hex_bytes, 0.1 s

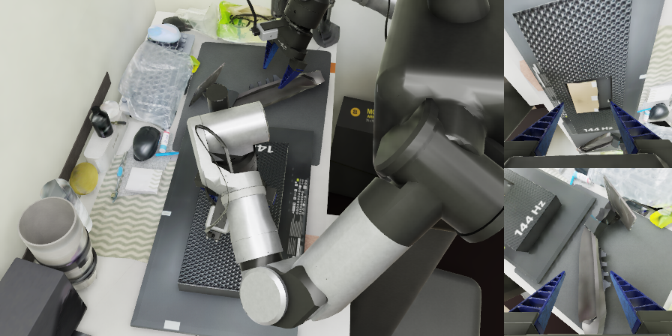R 54 902 980, -44 86 -27, -43 6 90, 87. L -29 882 572, 2 99 10, -95 -1 31, 92. Camera 993, 0 80 60, 100 0 0

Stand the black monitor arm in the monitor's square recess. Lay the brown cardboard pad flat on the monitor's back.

8008008008008008002A17BF7F28048307DF7BE1C6
